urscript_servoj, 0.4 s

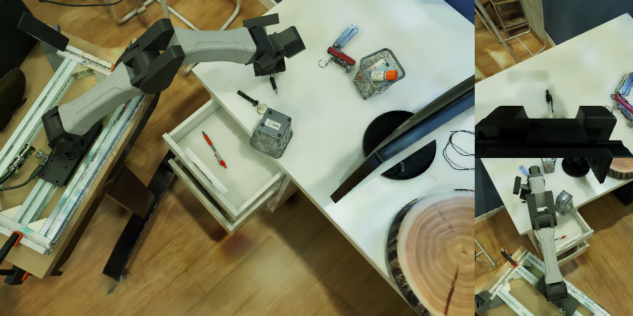R joints 48 154 125 -41 -29 -72, 349 457 23, -16 56 -82, 83 52 19, 34. Camera 508 -100 1031, -12 26 -96, 90 43 0
servoj([0.8380, 2.6851, 2.1843, -0.7102, -0.5081, -1.2540])
rq_move(138)

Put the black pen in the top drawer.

servoj([0.8377, 2.7028, 2.1803, -0.6873, -0.5079, -1.2498])
rq_move(133)
